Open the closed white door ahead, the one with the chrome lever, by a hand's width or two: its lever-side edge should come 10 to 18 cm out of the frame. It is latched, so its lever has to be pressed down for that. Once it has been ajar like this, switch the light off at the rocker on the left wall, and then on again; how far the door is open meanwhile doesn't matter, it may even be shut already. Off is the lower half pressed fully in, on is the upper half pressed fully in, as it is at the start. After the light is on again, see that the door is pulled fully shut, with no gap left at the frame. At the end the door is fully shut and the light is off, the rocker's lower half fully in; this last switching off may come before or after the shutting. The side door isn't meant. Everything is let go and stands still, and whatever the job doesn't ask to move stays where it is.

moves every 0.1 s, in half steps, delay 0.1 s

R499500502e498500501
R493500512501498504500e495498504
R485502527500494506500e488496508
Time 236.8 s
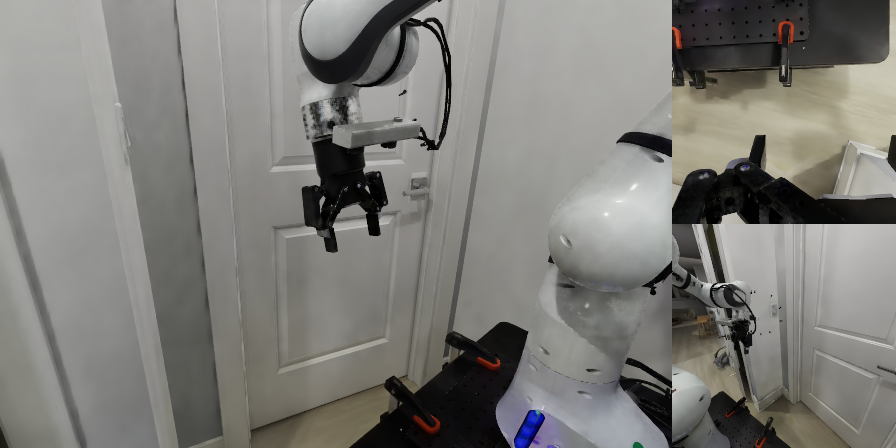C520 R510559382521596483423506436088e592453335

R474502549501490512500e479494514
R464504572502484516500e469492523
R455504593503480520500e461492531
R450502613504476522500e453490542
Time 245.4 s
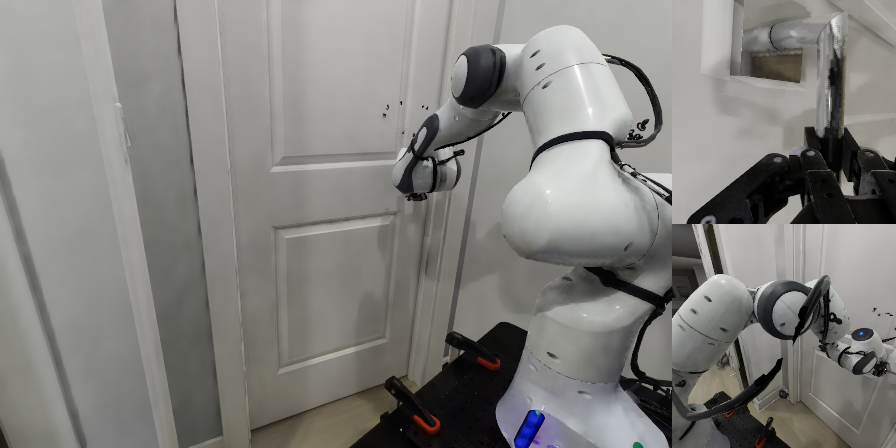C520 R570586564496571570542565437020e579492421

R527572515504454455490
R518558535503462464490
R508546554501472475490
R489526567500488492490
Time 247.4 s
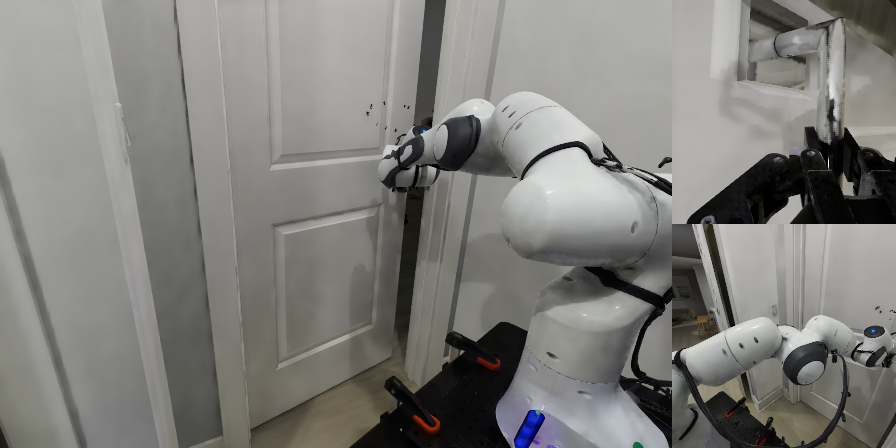C520 R559584591491567574547568444019e577523431

R490500515500504506490
R491500513500504506490
R494500508499504504490
R495500505497504505490
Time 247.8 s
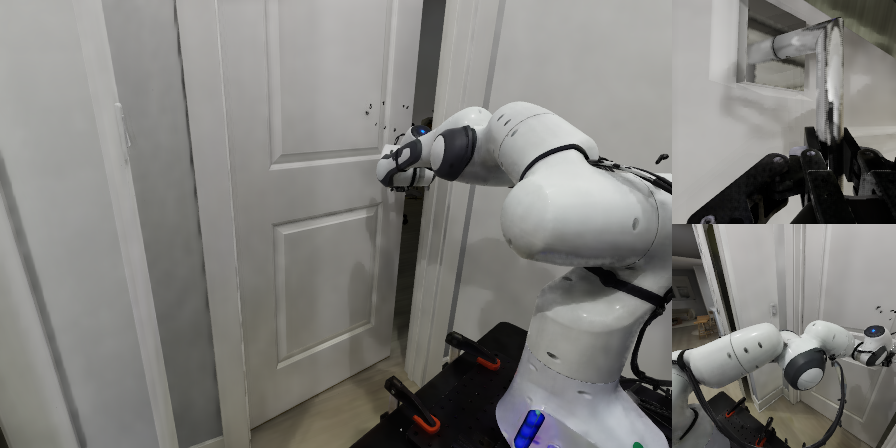C520 R558584592491567574546569444019e576528432

R497502503497504505490
hold
hold
hold
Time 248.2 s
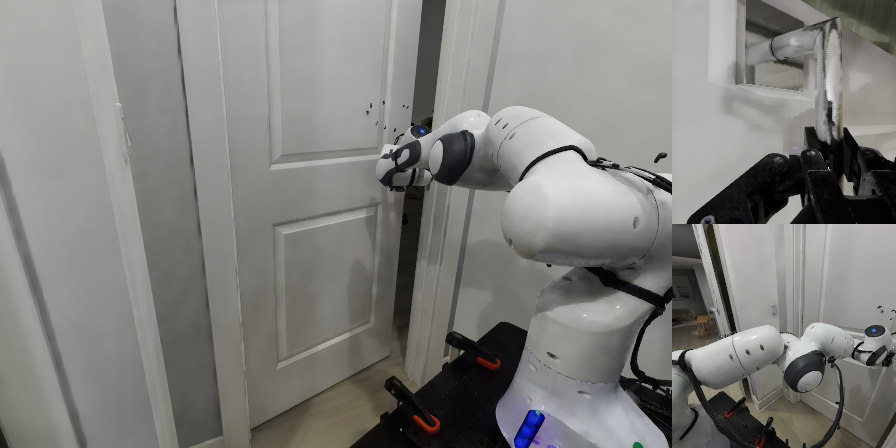C520 R558584593491567574545569443019e576530432

hold
hold
hold
hold
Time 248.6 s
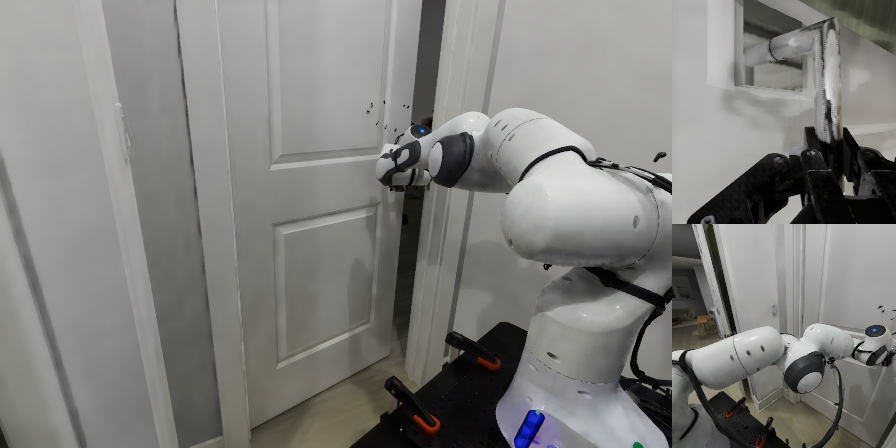C520 R558584593491567574543569442019e576531432

R506502484
R513504472
R522504452498502499490
R530504434496504499490
R536504418492506500490
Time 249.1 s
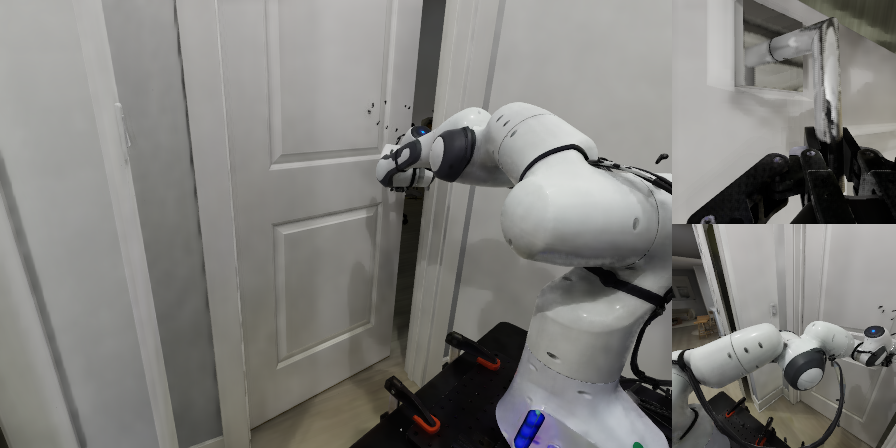C520 R559584592491566574542570442019e576527432

R541504406490506501490
R544504397490506503490
R545504390490506501490
R544504386490506501490
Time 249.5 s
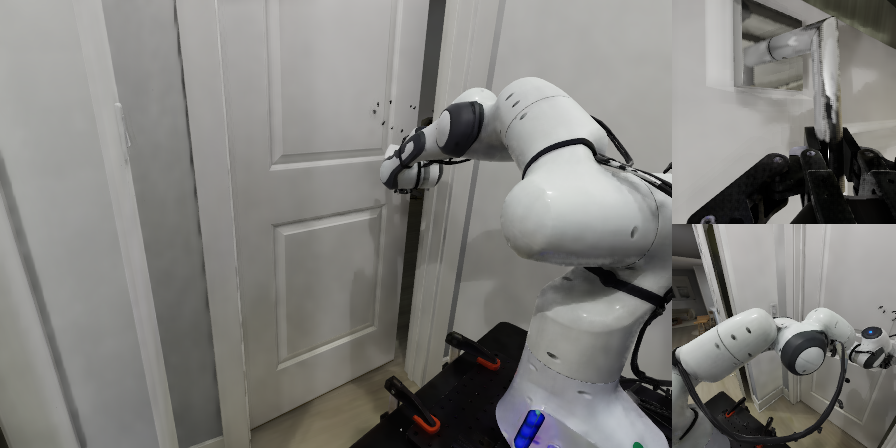C520 R562584585492567574538571440019e577514430

R542504387490506501490
R539504392490506501490
R536504397491504498490
R530504407491504498490
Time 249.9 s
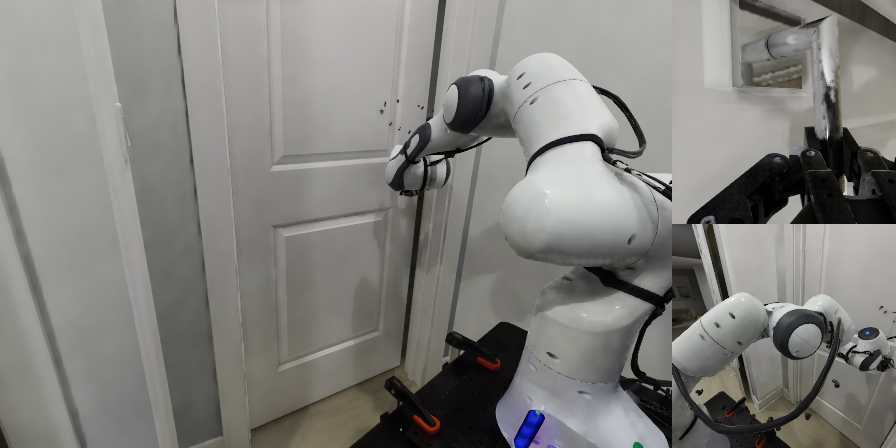C520 R565584576494568573534570437020e578503426

R528504413493502498490
R523504423493500498490
R521504432495500497490
R518504437495498495490
